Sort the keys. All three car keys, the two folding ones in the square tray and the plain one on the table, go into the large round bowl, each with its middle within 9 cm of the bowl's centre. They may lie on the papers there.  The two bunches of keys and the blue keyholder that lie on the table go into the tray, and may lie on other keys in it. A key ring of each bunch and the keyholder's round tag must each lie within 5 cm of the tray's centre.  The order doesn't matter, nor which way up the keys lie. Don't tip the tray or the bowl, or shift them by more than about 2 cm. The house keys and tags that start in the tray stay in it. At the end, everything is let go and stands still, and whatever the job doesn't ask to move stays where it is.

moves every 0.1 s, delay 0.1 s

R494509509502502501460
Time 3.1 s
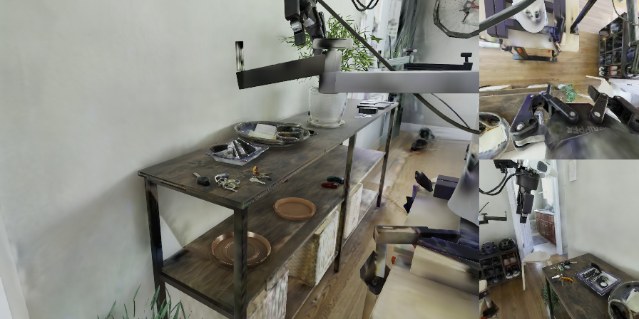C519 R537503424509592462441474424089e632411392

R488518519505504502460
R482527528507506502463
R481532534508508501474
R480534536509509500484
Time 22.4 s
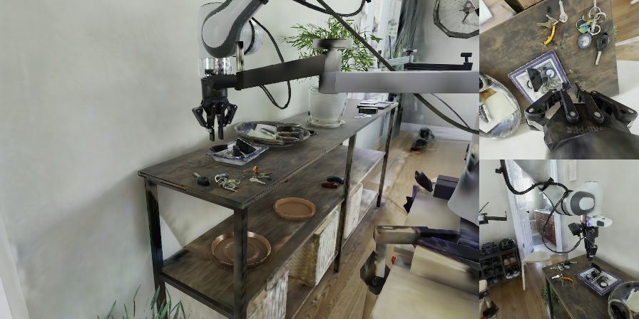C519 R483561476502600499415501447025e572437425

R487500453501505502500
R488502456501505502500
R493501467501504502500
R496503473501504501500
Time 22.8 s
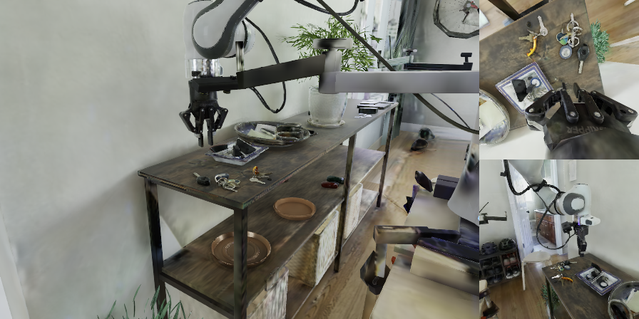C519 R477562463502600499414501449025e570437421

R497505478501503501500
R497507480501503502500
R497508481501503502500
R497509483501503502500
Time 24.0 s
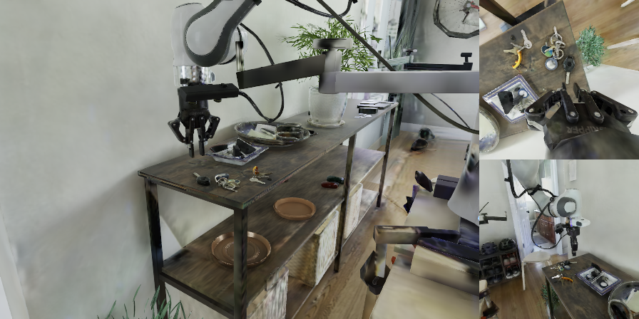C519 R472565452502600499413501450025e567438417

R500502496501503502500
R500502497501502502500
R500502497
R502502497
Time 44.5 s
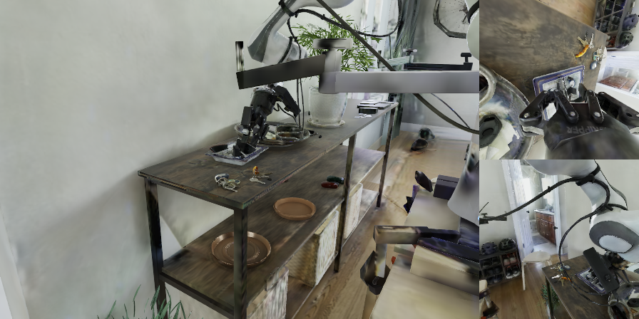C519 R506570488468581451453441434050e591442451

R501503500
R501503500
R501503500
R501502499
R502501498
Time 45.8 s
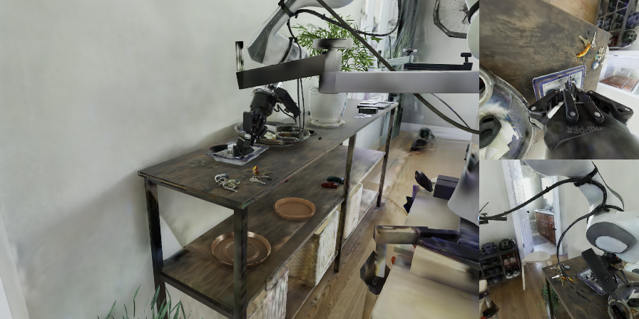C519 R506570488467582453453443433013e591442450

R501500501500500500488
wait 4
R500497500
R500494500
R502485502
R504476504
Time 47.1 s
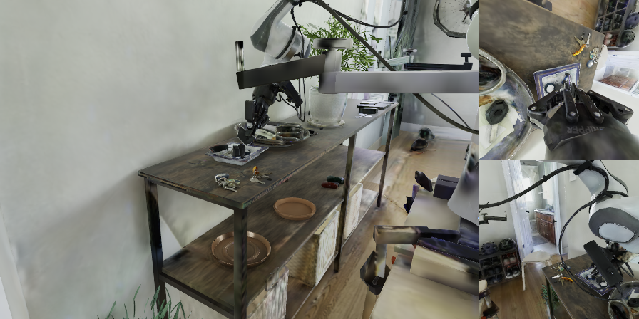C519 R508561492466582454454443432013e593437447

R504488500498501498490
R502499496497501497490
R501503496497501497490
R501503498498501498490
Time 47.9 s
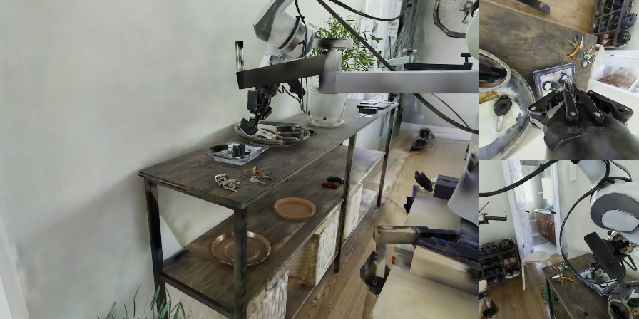C519 R509555491466582453453442434013e595435445

R498501502
R498500502
R498499502
R498499502
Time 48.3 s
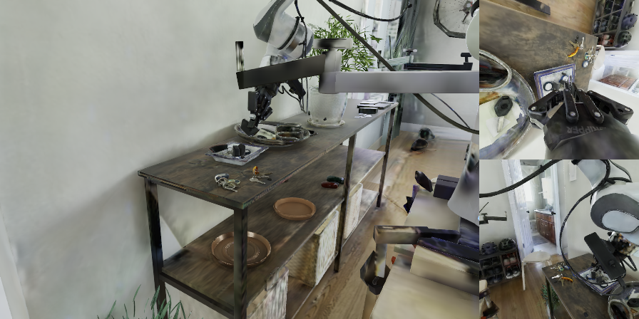C519 R510556492467582453452443433013e595435446

R498499501
hold
hold
hold
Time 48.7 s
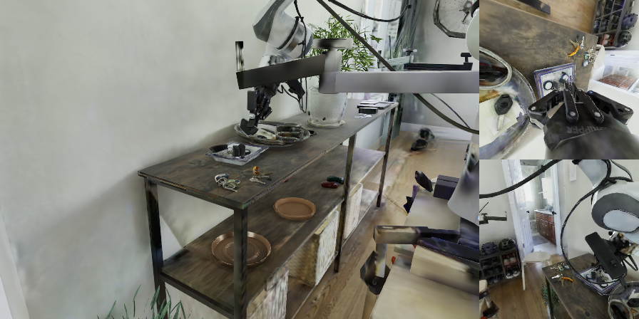C519 R509556492467582453453443433012e595435446

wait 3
R505500514500502499490
R509500527500504499490
R513500540501505499490
R515501548501506499490
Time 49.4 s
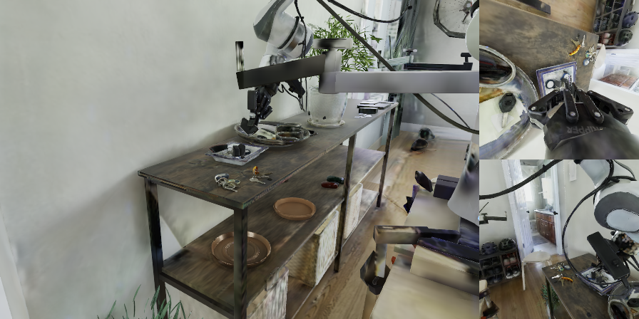C519 R510555496466582454451443434012e595436447

R515502550501507499490
R510502537500505500490
R509503536500505500490
R509502538500505499490
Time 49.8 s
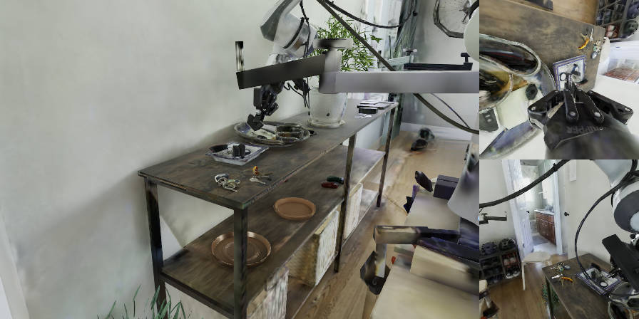C519 R515555509464583457446444437012e596439451

R510502544501506499490
R508501535501505499490
R508501537501505499490
R509502539501505499490
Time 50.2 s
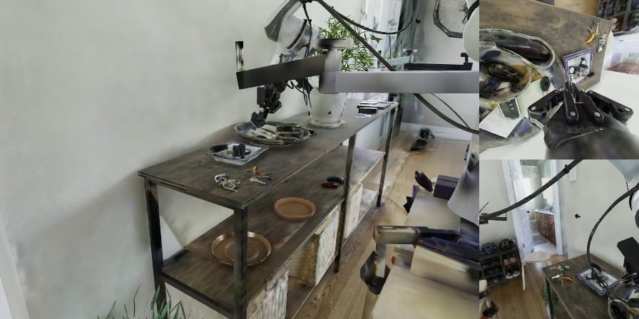C519 R518555519462584460442445440012e597443455

R510502545501506499490
R508502536500504500490
R508507536500504500490
R507512535500504500490
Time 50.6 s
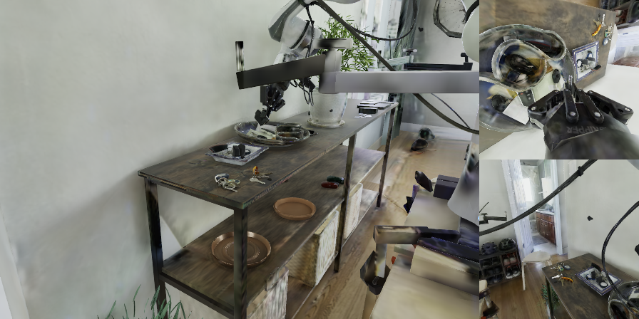C519 R522556530461584463439446442012e597448458

R506514535501505499490
R503512527501503499490
R501514520
R500515514501501500490
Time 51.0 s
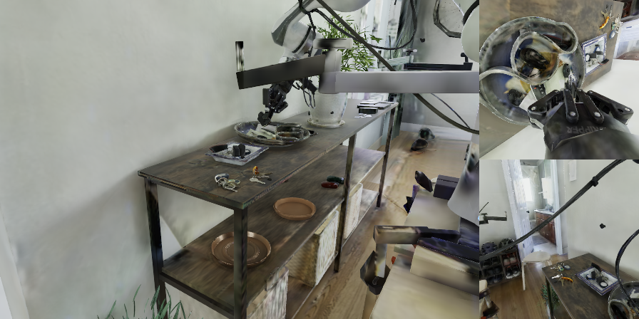C519 R524559538460584465436446445012e597454462

R499515511
R500514510
R500512510
R499508509
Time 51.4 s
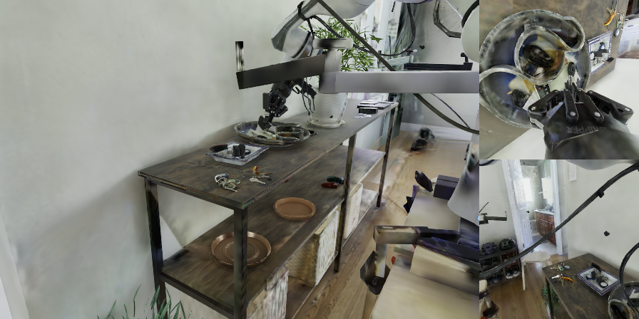C519 R525563540460584464435446446012e597458464

R499507507
R499508506
R499509505
R499510505
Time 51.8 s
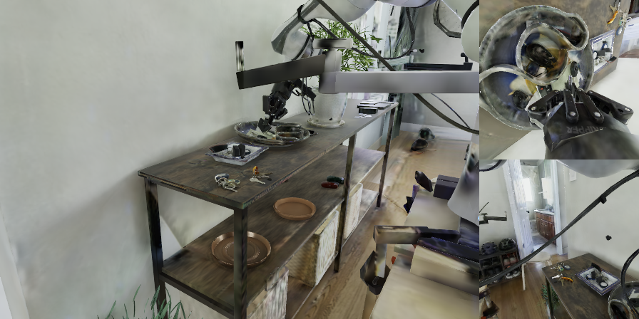C519 R525565541460584464435446446012e597460465

R499508506
R499505506
R499503506
R499501506
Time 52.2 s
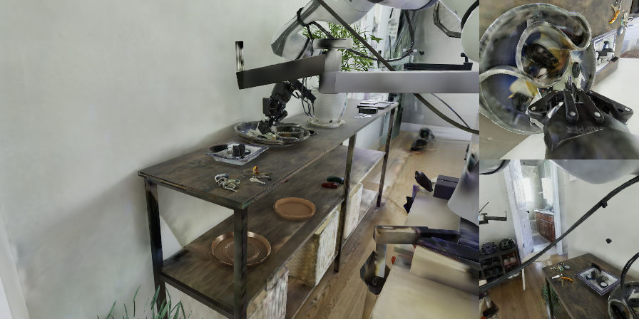C519 R525567541460584464435446447012e597461466

R499501506
R499501506
R499502505
R499502504
R499502502501500500518
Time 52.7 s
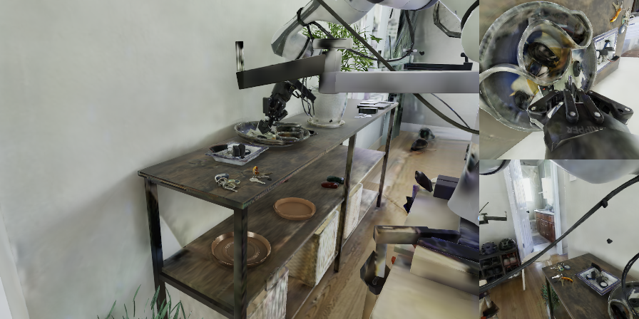C519 R525567542460584465435446446012e597461466

R498502501501500500518
R498501500501500500518
R498501499500500501508
hold
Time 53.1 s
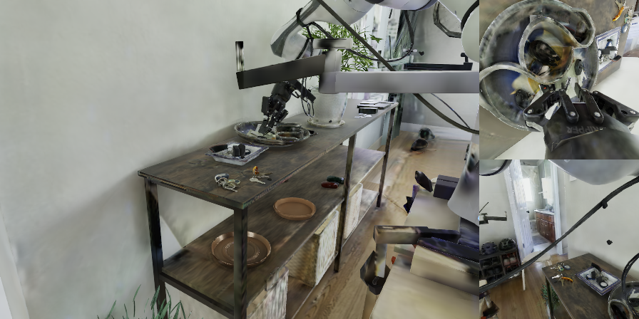C519 R525568543460585466435447445031e596461466

hold
hold
hold
hold
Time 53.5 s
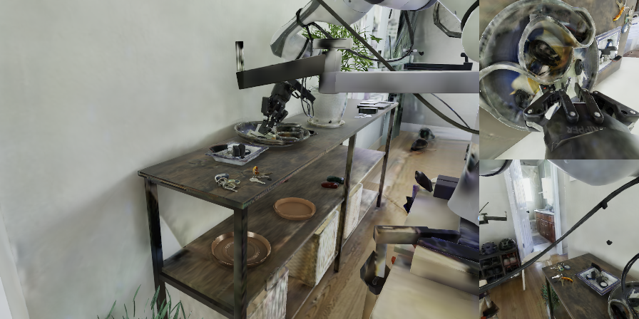C519 R525568543460585466435447445031e596461466

hold
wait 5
R506487501
R511474503
R508471489501501499500
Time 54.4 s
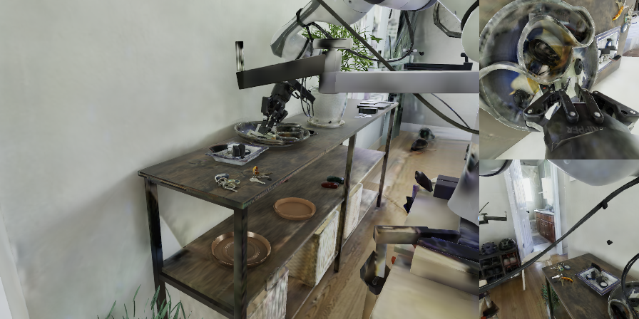C519 R525568543459585466435447446031e596461465

R504471472501503498500
R499475454501504496500
R499483457501503496500
R498488452502507493500
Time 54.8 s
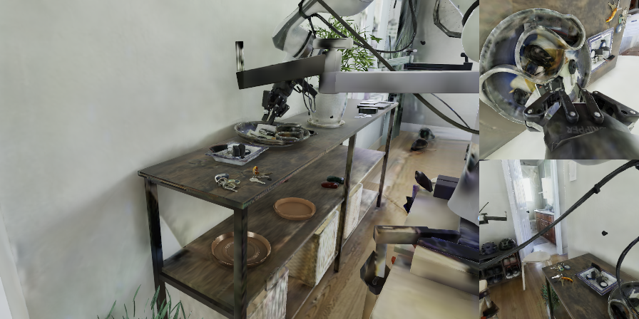C519 R525562539458585468434447446031e597454462

R498491450504511491500
R498493446505514490500
R499493441505515488500
R500492438506516487500
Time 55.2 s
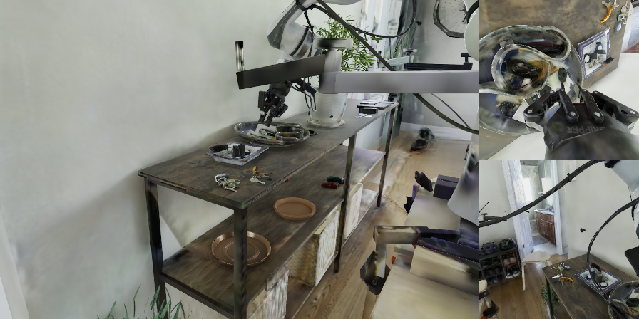C519 R521561528461588474428453449031e595443454

R503491442505516487500
R504491443505516487500
R505491445505516487500
R506492449506515487500
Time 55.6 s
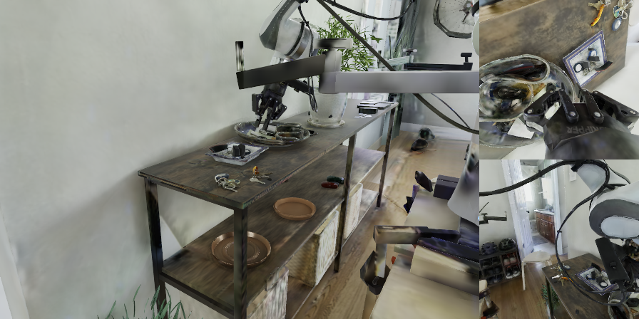C519 R517561513467593483417463459031e592434442

R504492449505516487500
R503492448505516486500
R503492451505515487500
R501492450505515487500
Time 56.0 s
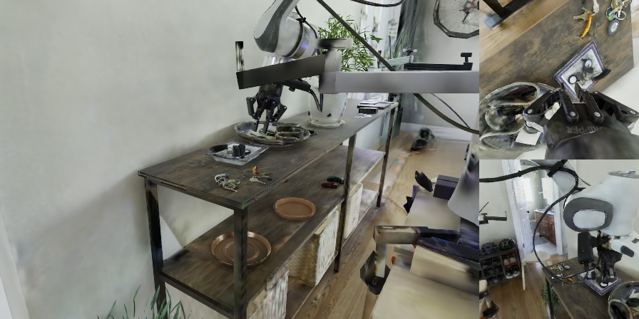C519 R516561499477597491408475470031e590428432

R501492450504516488500
R501492453504516488500
R500494453504515489500
R499496453503514490500
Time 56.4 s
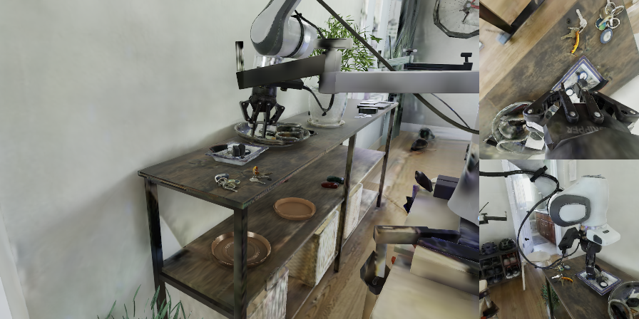C519 R514561485488599496402488482031e589424424

R499497454503513491500
R502497464502510493500
R503498469502507494500
R505499474501505495500
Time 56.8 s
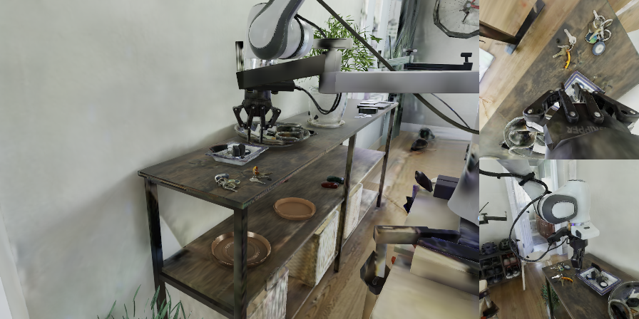C519 R511562473495600499400495492031e587423419

R505499477501504496500
R505499479501504497500
R505498481501503497500
R504497484502503497500
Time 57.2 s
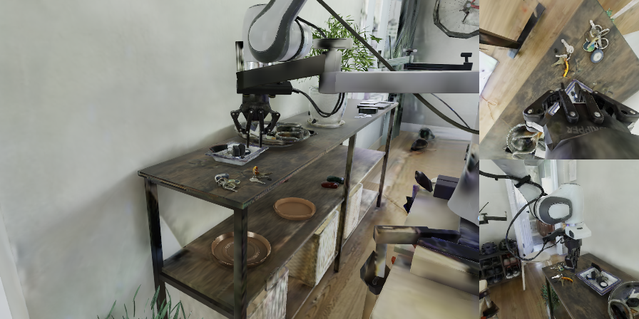C519 R510564467498600498400498495031e587423417

R504497486502502498500
R504497487502502498500
R504497488502502498500
R503497488502502499500
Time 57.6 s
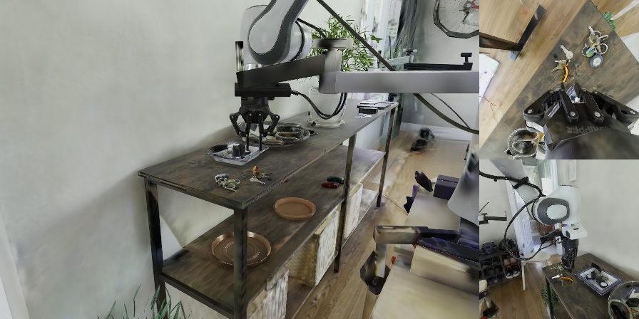C519 R510565463499600498400499496031e586423416

R503496490
R503495493
R504495495
R504494497
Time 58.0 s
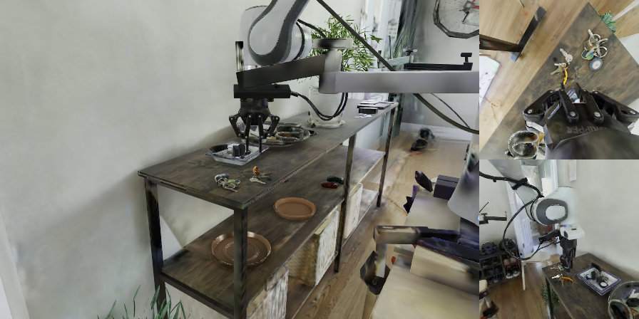C519 R510565461500600498400499496031e586423416

R504494497
R504494497
R504494497
R503495497
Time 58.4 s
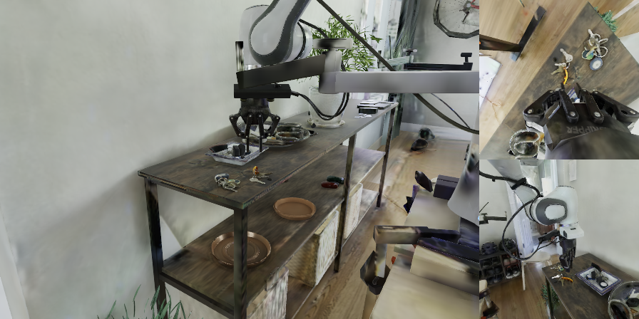C519 R510565461500600499400500497031e586423415

R502497498
hold
hold
R499502502
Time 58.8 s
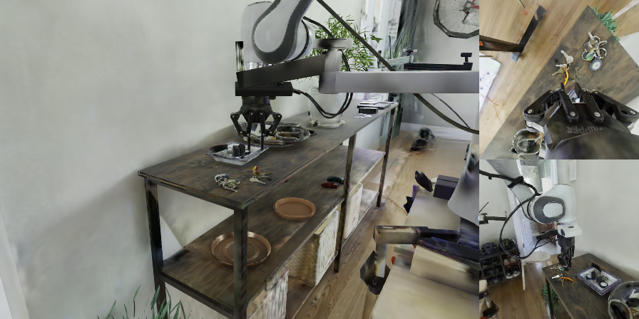C519 R511563460500600500400500498031e588421414

R499502501
R498502501
R498502501
R498502501
R498502501
R498502501
R498502501
R498502501
R498502501
R498501501
R498501501
hold
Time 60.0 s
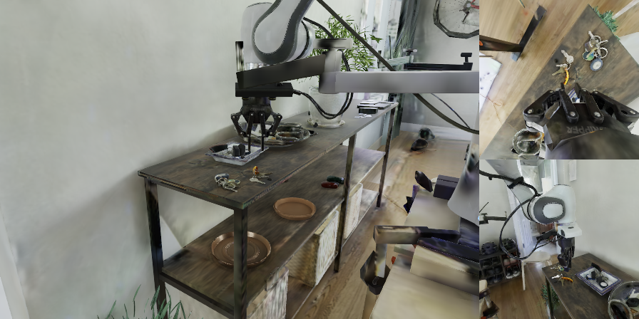C519 R511564460500600500400500498031e588422415

hold
hold
hold
hold
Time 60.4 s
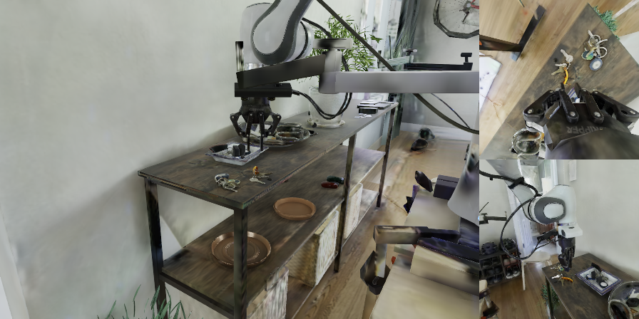C519 R511564461500600500400500498031e587422415

hold
R500509500
R500518500
R499526500
R499530500499501500500
R498530500
R496527500
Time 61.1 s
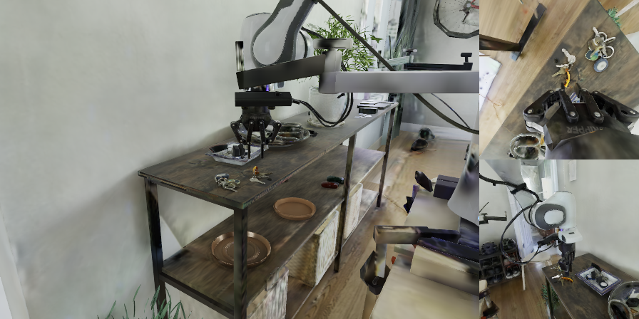C519 R511570461501600501400501498031e583424416

R495522500
R495518500
R496514499
R496511499
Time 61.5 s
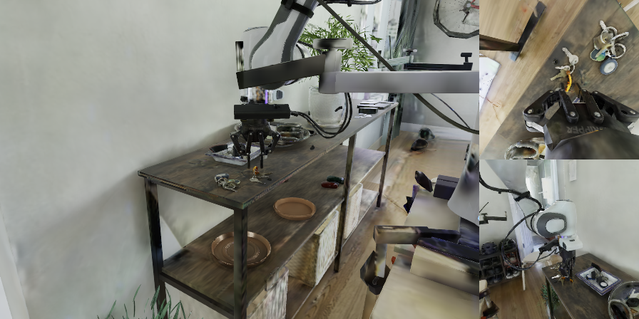C519 R511577461501600501400501498031e579428418

R497506499
R497503499
R498501499
R498500499
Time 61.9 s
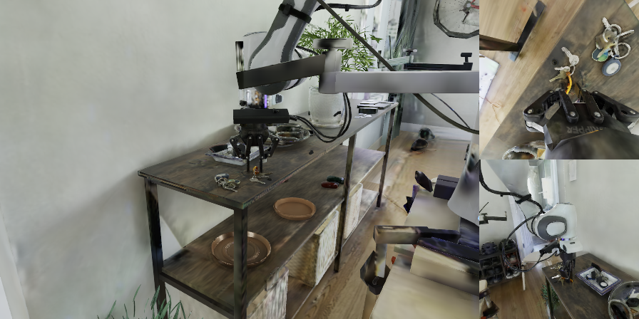C519 R511579461501600501400501498031e577429419

R498500499
hold
hold
hold
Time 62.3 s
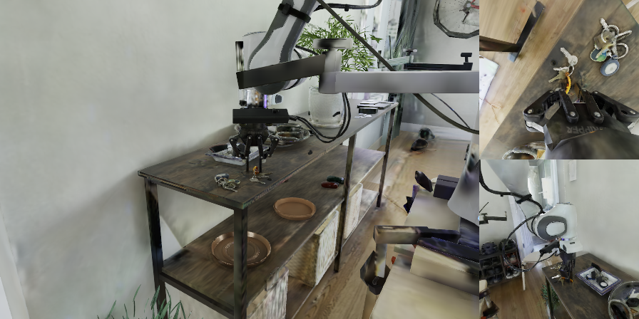C519 R510579460500600500400501499031e577429419

R501500501500500500470
R501500501500500500470
R500500500500500500474
R500500499500500500484
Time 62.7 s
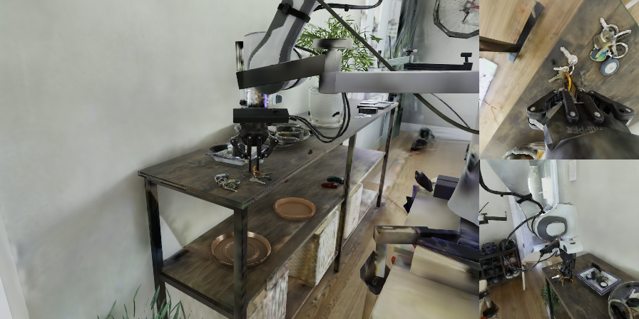C519 R510579461500600500400500499013e578429419

R500500499500500500491
R500500500500500500491
R500500500500500500491
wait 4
R500497500
R500494500
R500486500
R500479500
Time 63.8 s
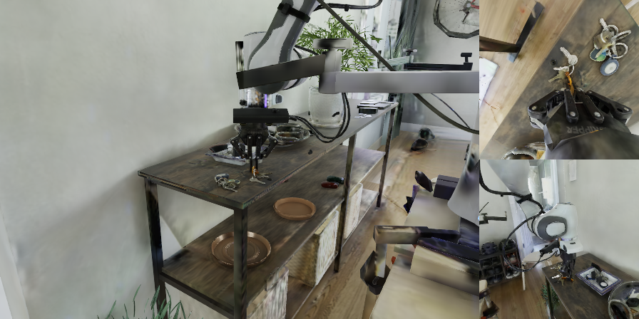C519 R510579461500600500400500499010e578429419

R501466500
R503455500
R506442499
R508434500
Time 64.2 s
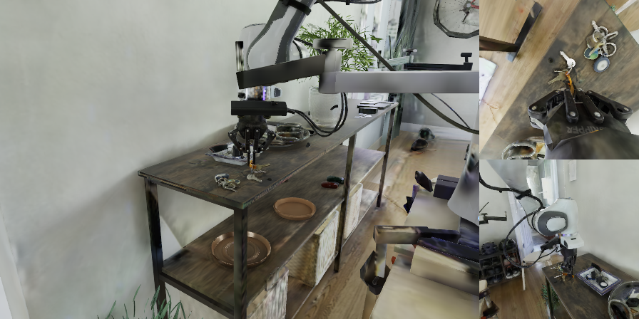C519 R508573461498600500400498499010e581427418

R509428499
R510426499
R511445498
R511465498501500497491
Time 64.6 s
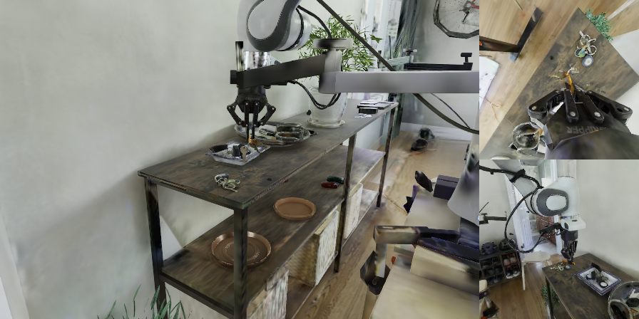C519 R507555462497600499400497498010e590420414

R511484497501501497491
R511495497501501496491
R511499497501501496491
R510498498501501496491
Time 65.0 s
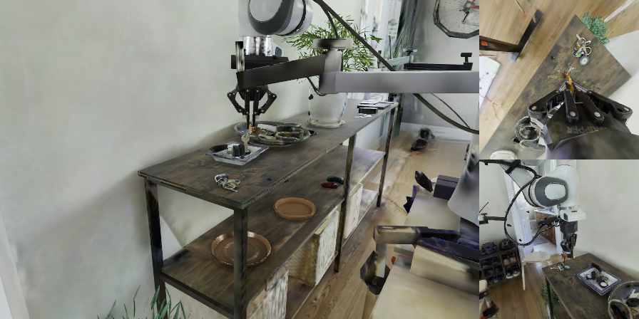C519 R508549462497600499400497498010e594418412

R508497498501501497491
R505497498
R503496499
R502496499
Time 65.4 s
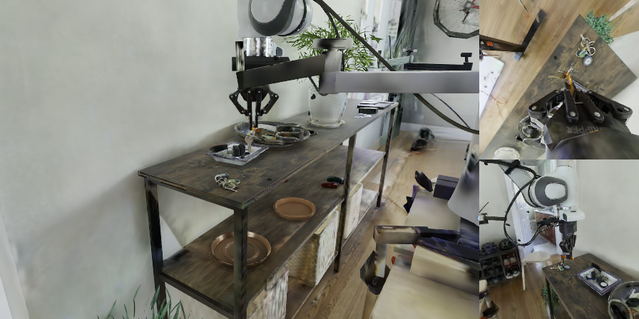C519 R510549462501600500400501498010e594418412

R502497499
R501498499
hold
hold
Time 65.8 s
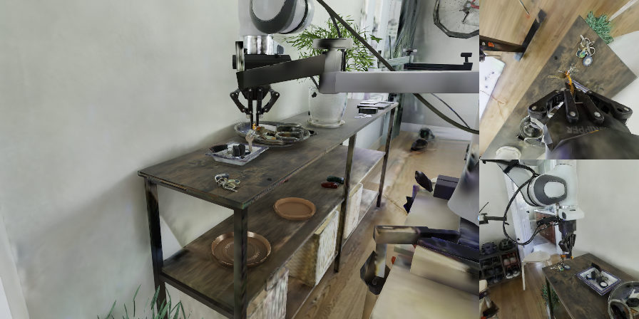C519 R510548462500600500400500499010e595417411

hold
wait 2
R497502514500499500491
R494503528500497500491
R491505542500496500491
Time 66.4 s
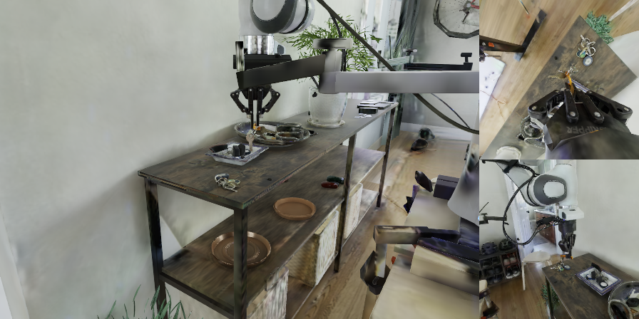C519 R511548462500600500400500499010e595418412

R488507552500494500491
R486510557499493500491
R486511543499494500491
R484512542498494500491
